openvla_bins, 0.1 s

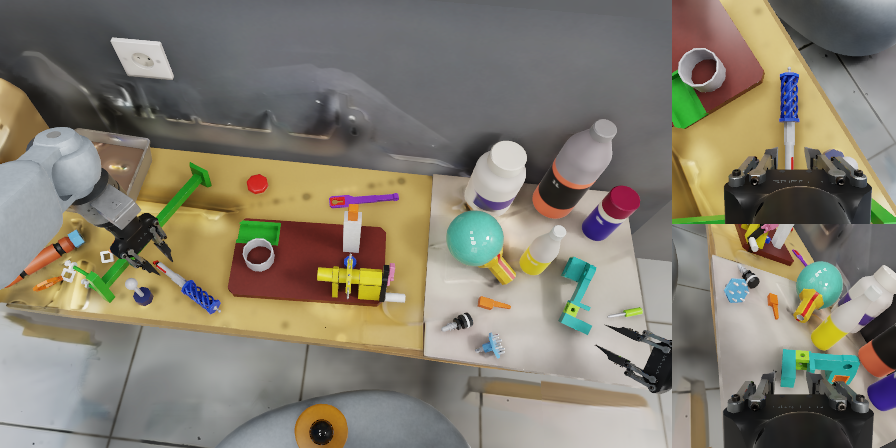R 478 202 935, -53 -28 80, 37 -93 -8, 37. L -327 78 1000, 22 56 80, -59 73 -35, 33. Camera 991, 0 -46 -89

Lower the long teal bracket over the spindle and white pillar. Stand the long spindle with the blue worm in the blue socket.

129 127 129 128 127 131 93 128 128 128 128 128 128 83
